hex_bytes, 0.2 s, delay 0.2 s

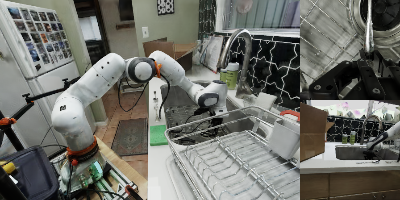R 336 637 737, 1 100 0, 75 0 66, 20. Camera 683, -5 44 90, 99 11 0

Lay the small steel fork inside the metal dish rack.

7A585372A80E6C9826FFE
